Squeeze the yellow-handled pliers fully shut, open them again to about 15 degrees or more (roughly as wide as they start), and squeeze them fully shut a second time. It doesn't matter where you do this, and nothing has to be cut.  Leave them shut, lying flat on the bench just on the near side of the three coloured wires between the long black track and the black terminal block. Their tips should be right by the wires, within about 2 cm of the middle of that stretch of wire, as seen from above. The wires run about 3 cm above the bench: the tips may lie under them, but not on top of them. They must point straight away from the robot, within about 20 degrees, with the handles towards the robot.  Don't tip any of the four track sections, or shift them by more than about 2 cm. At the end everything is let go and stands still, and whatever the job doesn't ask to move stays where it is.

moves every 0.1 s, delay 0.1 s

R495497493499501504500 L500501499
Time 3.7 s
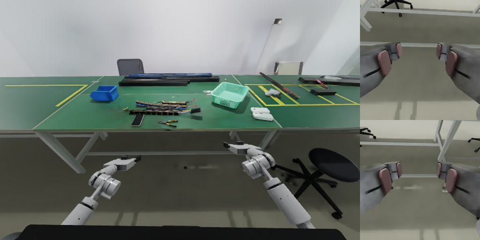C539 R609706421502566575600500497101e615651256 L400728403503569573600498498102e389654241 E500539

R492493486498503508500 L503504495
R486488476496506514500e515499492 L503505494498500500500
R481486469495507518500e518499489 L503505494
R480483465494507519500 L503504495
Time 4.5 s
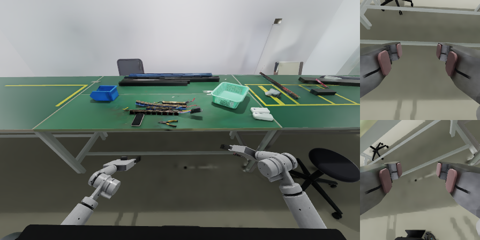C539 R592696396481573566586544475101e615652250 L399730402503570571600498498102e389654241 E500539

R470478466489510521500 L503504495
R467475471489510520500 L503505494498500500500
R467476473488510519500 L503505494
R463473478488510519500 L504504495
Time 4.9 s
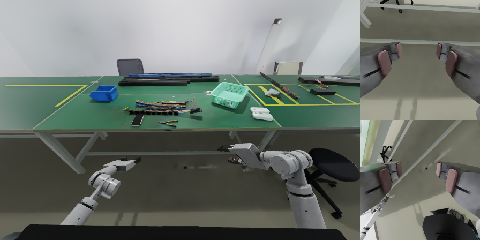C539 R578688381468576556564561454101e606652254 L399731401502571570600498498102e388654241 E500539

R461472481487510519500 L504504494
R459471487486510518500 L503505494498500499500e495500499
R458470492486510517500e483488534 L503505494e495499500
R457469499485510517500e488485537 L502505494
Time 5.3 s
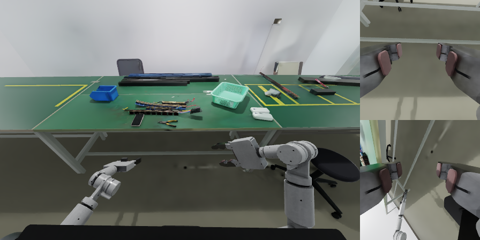C539 R561676374454576547536564432101e596649265 L400732399503572569600498498102e388654241 E500539

R459471503484509515500 L503505495
R458470510483509515500 L503505494498500500500
R457470514483509515500e490477540 L503504494
R459471519482509514500e499475539 L503504495
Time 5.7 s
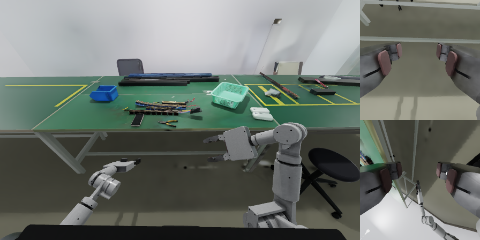C539 R542665375442574535510549413101e589641282 L399733399502573568600499498102e387654241 E500539

R464474522481509512500 L503505494
R464474526481509512500 L503505494498500499500
R462474527481509512500e502467538 L503505494
R469478524483507509500e512471532 L503504495
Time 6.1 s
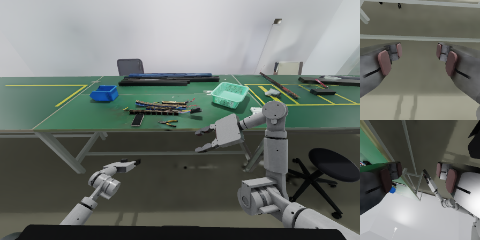C539 R526654385432570523489522403101e587629298 L399734397503574567600498498102e387654241 E500539

R480484521486505506500 L503504494
R486488515490504505500 L503505494498500500500
R491491510494502503500 L503505494
R495495505497501501500e513494506 L504503496
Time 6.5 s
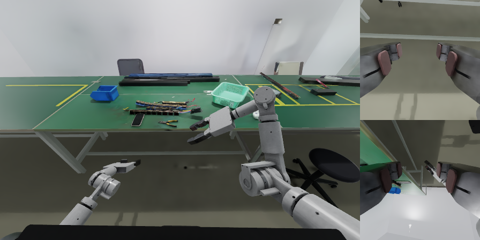C539 R517648393427567515481502402101e590619308 L399735397502575566600498498102e387654241 E500539

R499497502e513500502 L503503496
R504502500 L503503496
L503502497
L503502497
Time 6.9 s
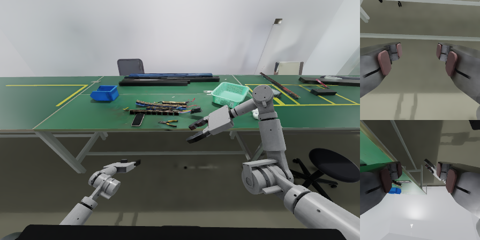C539 R516647393427567515480500402101e592618309 L399735397502575566600498498102e387654241 E500539

L503502497
L502502498
L502501499
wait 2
B504501500
B509502500
B514503500
B517504500
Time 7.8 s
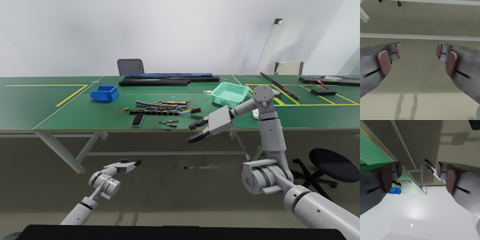C539 R516647394427567515480500402101e592618310 L400735397503575566600498498102e387654242 E500539

B519505500
B519505500
B519505500
B519505500
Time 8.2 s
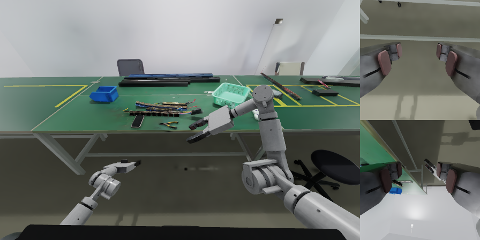C539 R517647388427567514481500402101e593618304 L400735391502575566600498499102e388654235 E500539

B519505500
B519505500
B519505500
B519505500
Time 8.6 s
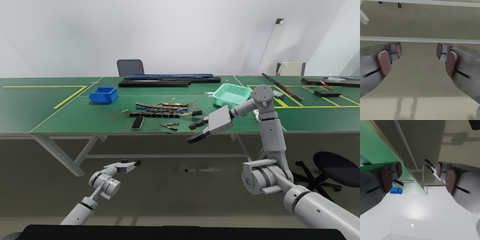C539 R518644390427567516479500402101e593615304 L402732394504575566600498497102e387651239 E500539

B519505500
B519505500
B519505500
B519505500
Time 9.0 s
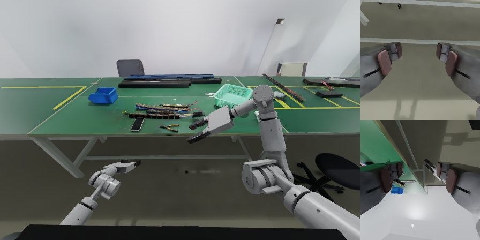C539 R516646394427567515480500402101e592617310 L399734398503575566600498498102e386653243 E500539

B520505500
B520505500
B520505500
B519505500
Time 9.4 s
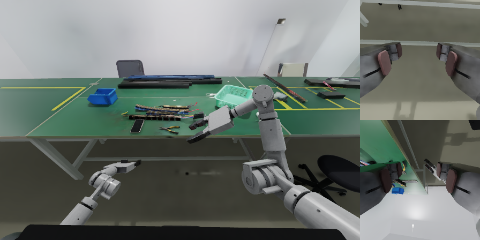C539 R515646391427567515480500402101e591616307 L399733395503575566600498498102e385653240 E500539

B519505500
B519505500
B519505500
B519505500
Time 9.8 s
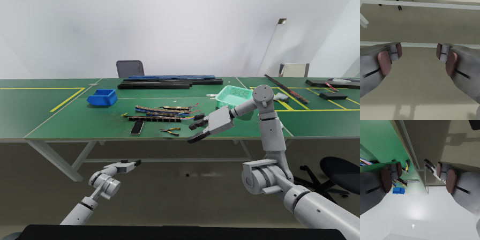C540 R520647391427567515480500402101e596618306 L404735394503575566600498498102e391654238 E500539

B519505500
B519505500
B519505500
B519505500
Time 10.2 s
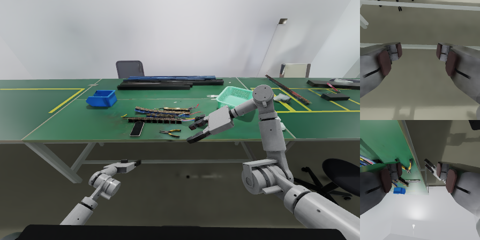C539 R514648390427567515480500402101e590619305 L398736393503575566600498498102e385655238 E500539

B519505500
B519505500
B519505500
B519504500
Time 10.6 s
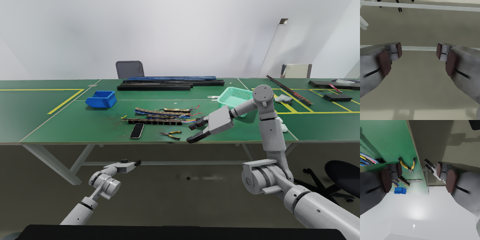C539 R515645398427567515480500402101e591615314 L399732401503575566600498498102e386651246 E500539

B519504500
B519505500
B519505500
B519505500
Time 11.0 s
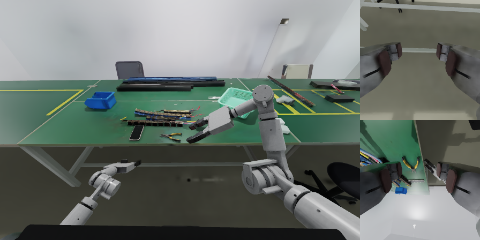C540 R510651393427567514481500402101e587621309 L394738395502575566600498499102e382657240 E500539

B519505500
B519505500
B519505500
B519505500
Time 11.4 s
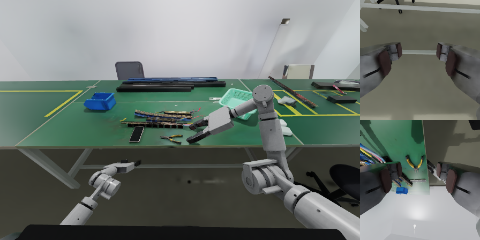C539 R518645393427567514481500402101e595616309 L402732395502575566600498499102e390652240 E500539

B515504500
B510503500
B506502500
hold
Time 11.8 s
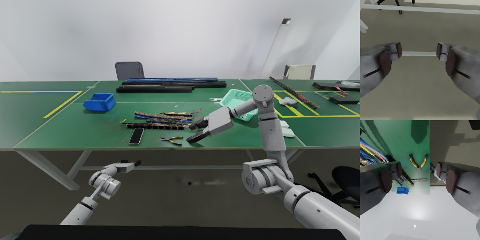C539 R511646393427567514481500402101e588617309 L395734395502575566600498499102e383653240 E500539

hold
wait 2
R495504501
R491507502500499498500
R485512503500499496500e503495504
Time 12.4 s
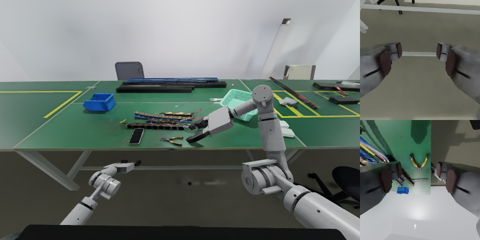C539 R511647393427567514481500402101e588617309 L395734395502575566600498499102e383653240 E500539

R480515505499499496500e504493505
R478520505499499495500
R476520506499499494500
R477516504499499495500
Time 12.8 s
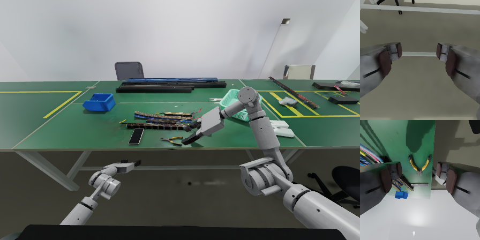C539 R502654395432572513482500402101e587614310 L395734395502575566600498499102e383653240 E500539

R481512504499499496500e500488507
R487509502500499497500e507491506
R496508503
R498504501
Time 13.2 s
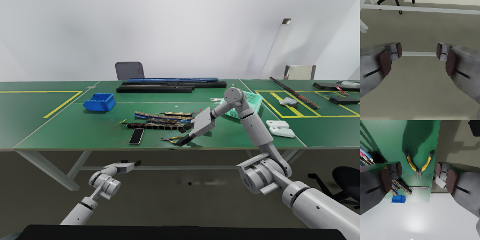C539 R495659397435575511483500401101e585610312 L395734395502575566600498499102e383653240 E500539

hold
hold
hold
R499502501
R498504501499500499500
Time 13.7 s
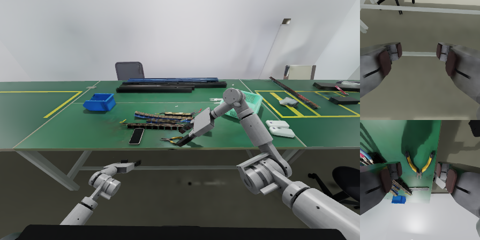C539 R495660397435575511483500401101e585610313 L395734395502575566600498499102e383653240 E500539

R497504500
R496503500e508498502
R497504500e511499502
R501505501
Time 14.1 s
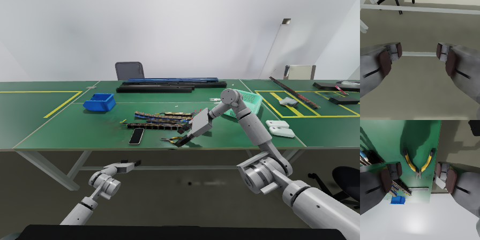C539 R493661397436576511484500401101e586609313 L395734395502575566600498499102e383653240 E500539

R499504500
R499502500
R500502500
R499502500e509497503
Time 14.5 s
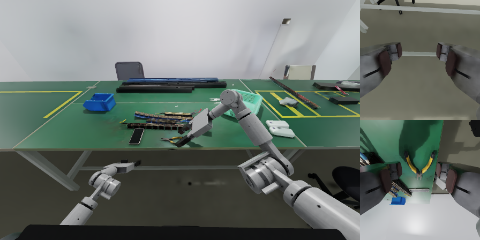C539 R493662397436576511483500401101e587609313 L395734395502575566600498499102e383653240 E500539

R499503500e511497503
R503504501
R501503501
R499503500
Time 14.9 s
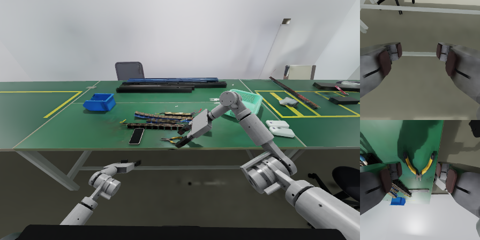C539 R492663397436576511483500401101e590608314 L395734395502575566600498499102e383653240 E500539

R499503500
Re506497502
R500501500e507497502
R502503501
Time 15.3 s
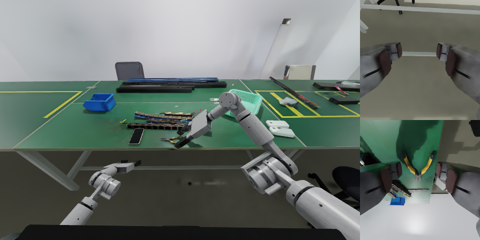C539 R492664397436576510484499401101e590608314 L395734395502575566600498499102e383653240 E500539

R500503501
R500502500
R500501500500500499460
R500500500500500499460
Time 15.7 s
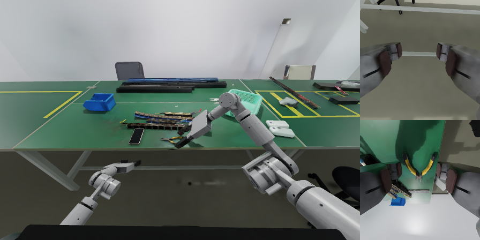C539 R492665397436576511483500401081e591608314 L395734395502575566600498499102e383653240 E500539

R500501500500500500489
R499500500500500500494
R500500500500500500506
R500500500500500500505
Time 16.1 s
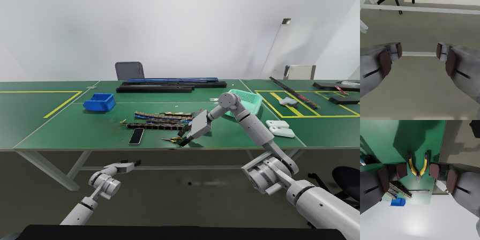C539 R492665397437577511483500401048e591608314 L395734395502575566600498499102e383653240 E500539

hold
hold
R500500500500500500510
hold
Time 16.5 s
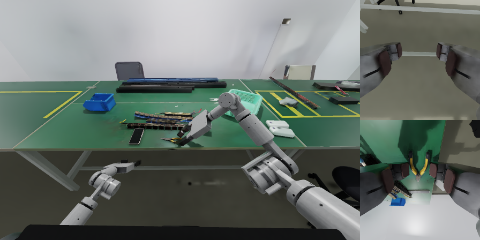C539 R492665397436576511483500401051e591608314 L395734395502575566600498499102e383653240 E500539

hold
hold
hold
hold
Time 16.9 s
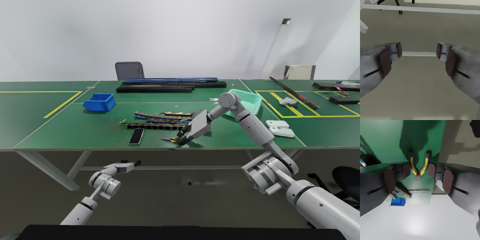C539 R492665397436576511483500401050e591608314 L395734395502575566600498499102e383653240 E500539

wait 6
R500499500500500500517
R500498500500500500517
R499492500500501500505
R499487500
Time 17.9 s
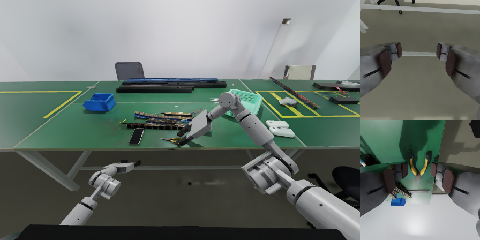C539 R492665397437577511483500401068e591608314 L395734395502575566600498499102e383653240 E500539

R499486501500501501500
R499488501500502501473e507498501
R499489500501502501470
R501496501501501500479
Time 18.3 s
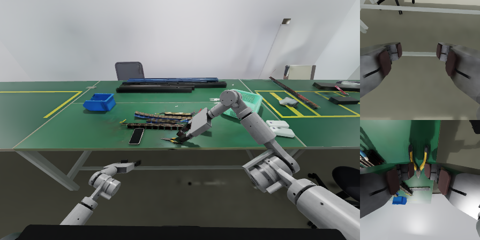C539 R491659397436576512481500402031e592607315 L395734395502575566600498499102e383653240 E500539

R500502500500500500486
R500504500
R500503500
R500503500
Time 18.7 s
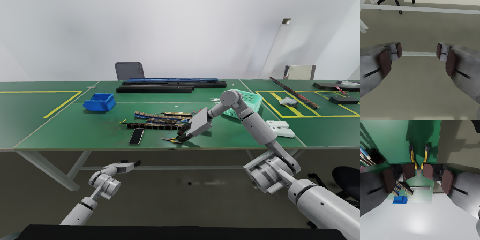C539 R491659397436576513480500402014e593607315 L395734395502575566600498499102e383653240 E500539

R499502500
R500502500500500500506
R500502500
R500502500e506499501
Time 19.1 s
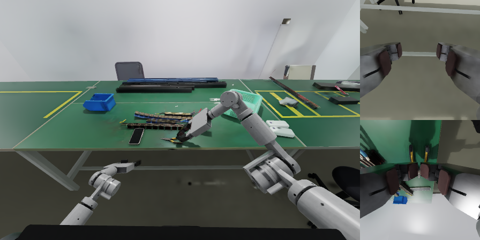C539 R491660397436576513480500402014e593608314 L395734395502575566600498499102e383653240 E500539

R500503500e507499501
R502504501
R501503500
R500502500
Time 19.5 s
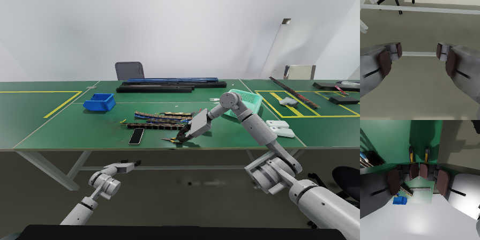C539 R491662397436576513480500402013e594608314 L395734395502575566600498499102e383653240 E500539

R500502500
R500502500
hold
hold
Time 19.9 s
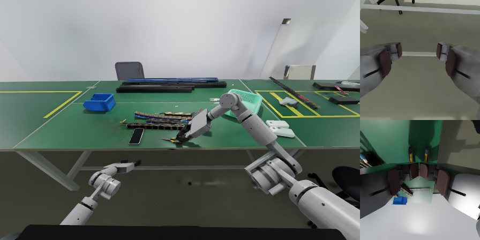C539 R491662397436576513480500402013e594608314 L395734395502575566600498499102e383653240 E500539

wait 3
R499503501
R497507502
R498507501
R500505500
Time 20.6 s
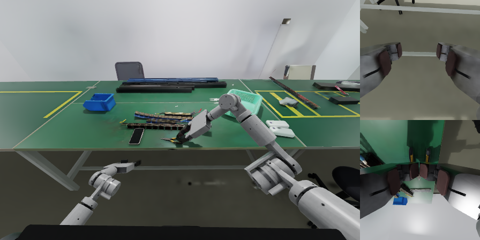C539 R491664398436576513480500402013e594608314 L395734395502575566600498499102e383653240 E500539

R500504500
R500503500
R501501500500500499510
R500500500500500499510
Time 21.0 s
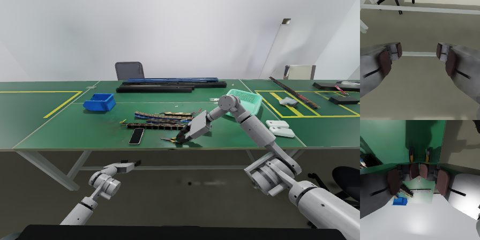C539 R491665398436576513480500402015e594609314 L395734395502575566600498499102e383653240 E500539

R500499501500500500513
R500499500500500500510
R500499500500500500515
R500499500500500500513
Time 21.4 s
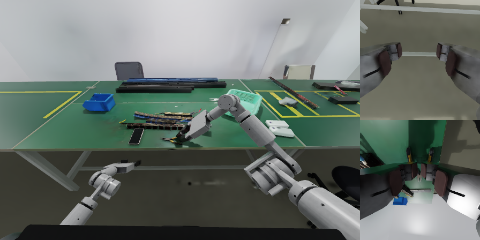C539 R490664398436576513480501402027e594608314 L395734395502575566600498499102e383653240 E500539

R500500500500500500517
R501500500500500500513e505497502
R501499500500500500516e505497502
R500500500500500500510 B500500500
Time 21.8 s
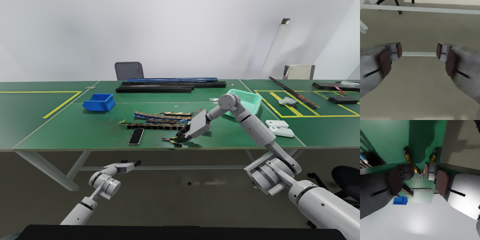C539 R490664399436575514480501402049e594608314 L395734395502575566600498499102e383653240 E500539

R500500500
hold
hold
hold
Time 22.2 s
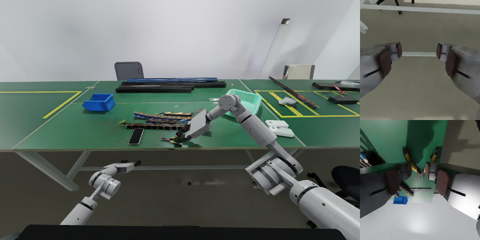C539 R490663399436575514480501402055e595608314 L395734395502575566600498499102e383653240 E500539

R500498500499501500500
R500496500
R500493499499500499505
R500491498499499499500
R502491499501499507513
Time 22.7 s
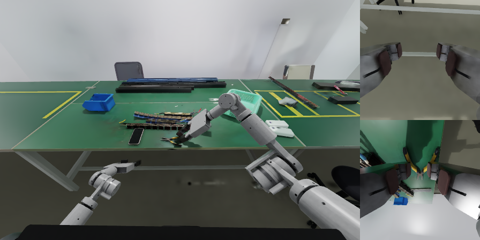C539 R490662398436576513480500402059e595608314 L395734395502575566600498499102e383653240 E500539

R505492500503500515516
R507498499502500514513
R506501499501500510510
R504500499501501508500
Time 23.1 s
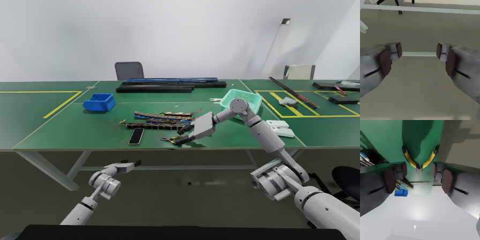C539 R492660397425564514481499402082e602615309 L395734395502575566600498499102e383653240 E500539

R504500499501501508500
R503500499502500509510
R504501500502500510512
R504502500501500510500
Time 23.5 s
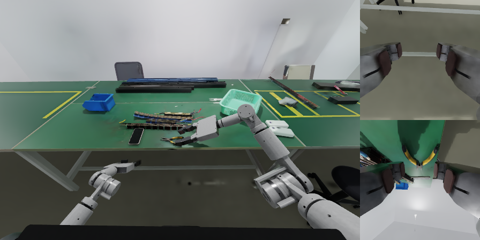C539 R492659397417553516481500402092e606622304 L395734395502575566600498499102e383653240 E500539

R503501500500501507500
R503501500501501507510
R503501499502500509513
R504502499501500510500
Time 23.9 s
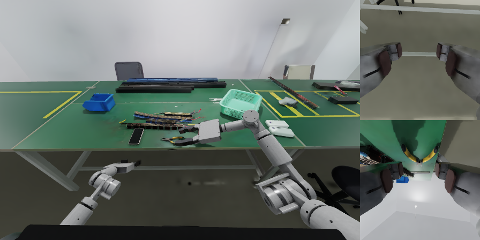C539 R493659397411542517481500402100e607627299 L395734395502575566600498499102e383653240 E500539

R503501500500501508500
R501501500500501504500
hold
hold
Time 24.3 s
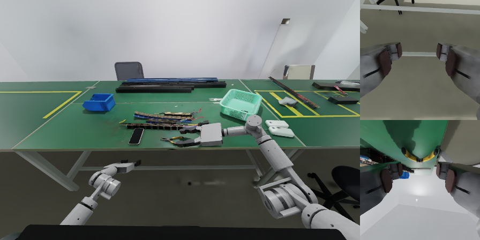C539 R494659397408534518481499402101e608630296 L395734395502575566600498499102e383653240 E500539

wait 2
R499505500
R499509500
R499510499
R499506499
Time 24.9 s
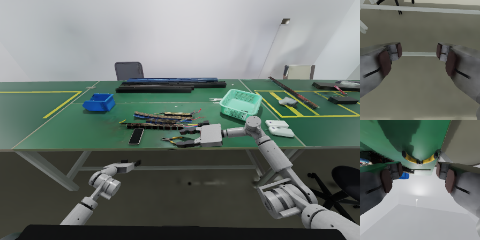C539 R494661397408534518481500402101e608630296 L395734395502575566600498499102e383653240 E500539

R499506500
R499507500
R499507500
R499504500
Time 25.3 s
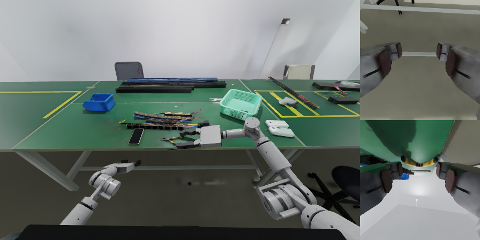C539 R494664397408534518481500402101e607630296 L395734395502575566600498499102e383653240 E500539

R500503500
R500504500
R500503500
R500502500500501499478
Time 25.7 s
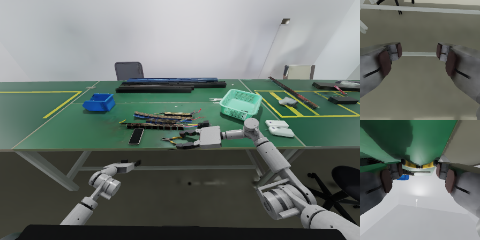C539 R494666397408534518481500402101e607630296 L395734395502575566600498499102e383653240 E500539

R500501500500501499478
R500502499500500500496
R500503500500500500493
R500502500500500500481
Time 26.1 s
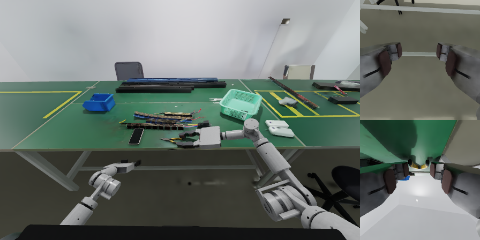C539 R493666397408534519480500402070e607631295 L395734395502575566600498499102e383653240 E500539

R500501500500500500478
hold
R501500500500500500506
hold
